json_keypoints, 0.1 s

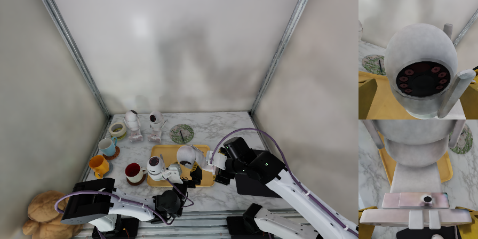R 190 -161 221, 42 35 -84, 89 -30 33, 88. L 192 -20 242, 96 -27 5, -26 -84 47, 92. Camera -116 -2 841, 69 1 -72, -1 -100 -2
{"right": {"points": [138.9, -202.8, 321.3, 141.7, -144.6, 203.4, 238.0, -177.2, 238.8]}, "left": {"points": [76.2, 11.7, 235.9, 177.1, -67.7, 268.3, 206.2, 26.8, 215.8]}}

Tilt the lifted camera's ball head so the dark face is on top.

{"right": {"points": [138.9, -202.8, 321.3, 160.2, -150.9, 210.2, 219.4, -170.9, 232.0]}, "left": {"points": [85.2, 10.0, 254.4, 187.5, -65.9, 291.3, 214.9, 26.6, 232.5]}}
